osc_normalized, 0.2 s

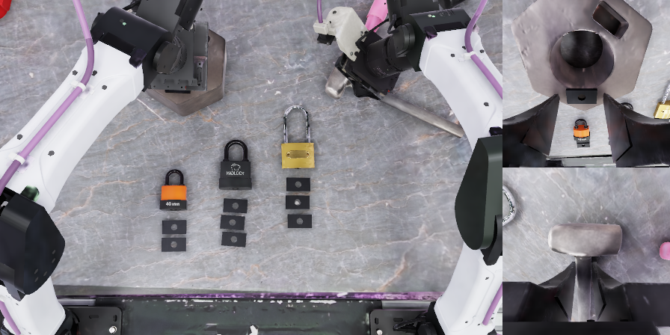R 423 -198 20, 9 41 -91, 90 -43 -10, 22. L 404 117 93, 32 0 -95, -3 -100 -1, 59. Camera 142 -6 851, 15 0 -99, 1 -100 0

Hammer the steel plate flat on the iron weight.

[0.024, -0.004, 0.005, -0.005, -0.026, 0.000, -0.08, 0.000, 0.000, 0.000, 0.000, 0.000, 0.000, -0.35]
